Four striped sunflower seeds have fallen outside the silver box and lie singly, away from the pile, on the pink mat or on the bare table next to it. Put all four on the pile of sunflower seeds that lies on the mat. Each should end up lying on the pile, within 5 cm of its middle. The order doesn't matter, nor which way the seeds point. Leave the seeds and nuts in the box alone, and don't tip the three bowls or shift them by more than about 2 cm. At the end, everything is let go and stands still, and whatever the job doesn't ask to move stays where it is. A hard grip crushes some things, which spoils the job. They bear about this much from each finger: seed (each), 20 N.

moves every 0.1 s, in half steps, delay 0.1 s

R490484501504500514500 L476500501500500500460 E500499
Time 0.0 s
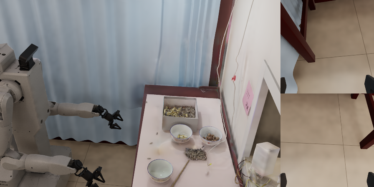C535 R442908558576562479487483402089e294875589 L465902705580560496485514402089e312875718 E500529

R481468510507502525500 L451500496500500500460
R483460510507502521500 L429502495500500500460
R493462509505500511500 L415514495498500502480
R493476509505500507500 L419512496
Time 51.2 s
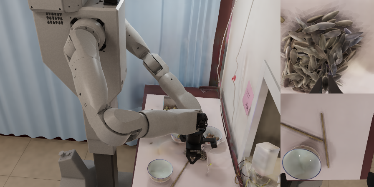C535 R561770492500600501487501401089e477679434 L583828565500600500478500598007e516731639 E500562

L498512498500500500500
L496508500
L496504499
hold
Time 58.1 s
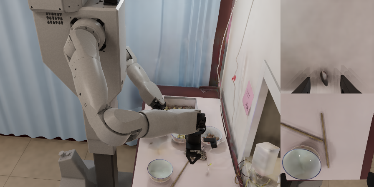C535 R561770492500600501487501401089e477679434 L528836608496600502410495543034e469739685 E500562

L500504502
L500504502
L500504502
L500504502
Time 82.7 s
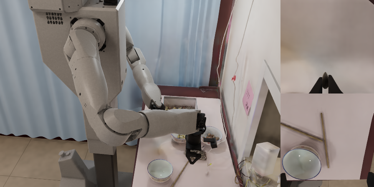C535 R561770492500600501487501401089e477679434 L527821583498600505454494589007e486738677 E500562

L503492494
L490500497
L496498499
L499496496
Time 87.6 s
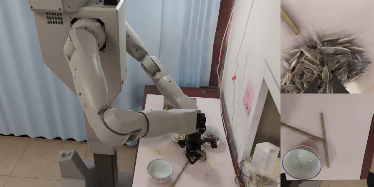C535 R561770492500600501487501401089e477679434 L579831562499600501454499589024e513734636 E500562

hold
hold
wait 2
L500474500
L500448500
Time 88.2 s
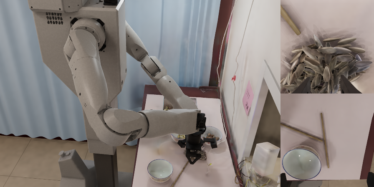C535 R561770492500600501487501401089e477679434 L579830561499600501454499589034e513734637 E500562

L492418501
L487402506
L471402510
L457408511
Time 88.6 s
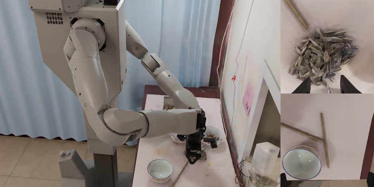C535 R561770492500600501487501401089e477679434 L576814561500600501454499589034e514733644 E500562

L469446508
L485484506
L497506508
L496504502
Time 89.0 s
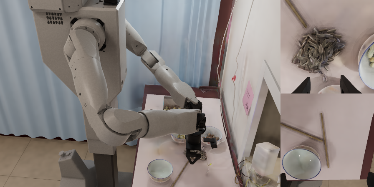C535 R561770492500600501487501401089e477679434 L573804562500600500454500589034e513732651 E500562

hold
hold
hold
hold
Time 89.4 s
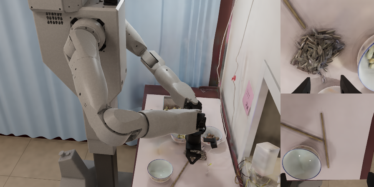C535 R561770492500600501487501401089e477679434 L572805562500600500454500589034e513732651 E500562

hold
hold
hold
hold
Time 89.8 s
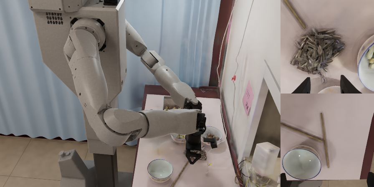C535 R561770492500600501487501401089e477679434 L572805562500600500454500589034e513732651 E500562

hold
hold
hold
hold
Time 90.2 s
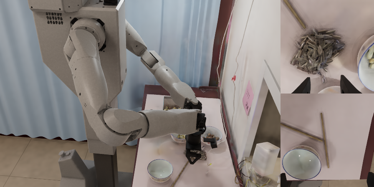C535 R561770492500600501487501401089e477679434 L572805562500600500454500589034e513732651 E500562

hold
hold
hold
hold
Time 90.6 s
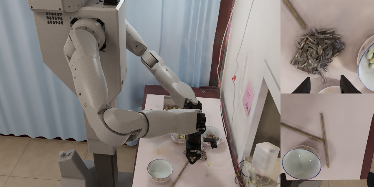C535 R561770492500600501487501401089e477679434 L572805562500600500454500589034e513732651 E500562

done
